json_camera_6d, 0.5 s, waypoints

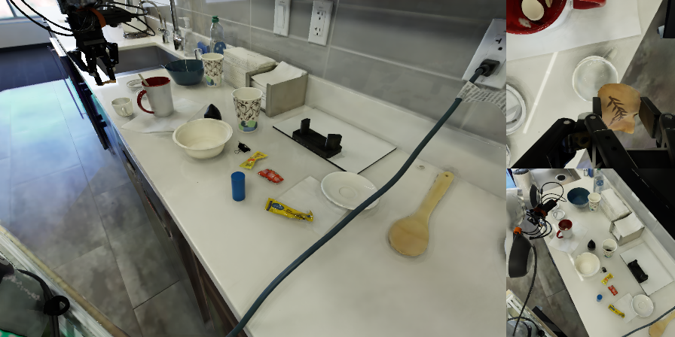R -447 -271 746, 4 80 59, -47 54 -70, 38. Camera 393, 0 -77 -64
{"arm": {"position": [-0.447, -0.271, 0.746], "rotation": [0.880, 0.257, -0.400, -0.474, 0.537, -0.698], "gripper": 0.038}}

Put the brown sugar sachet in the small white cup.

{"arm": {"position": [-0.440, -0.277, 0.759], "rotation": [0.856, 0.236, -0.460, -0.508, 0.546, -0.666], "gripper": 0.000}}
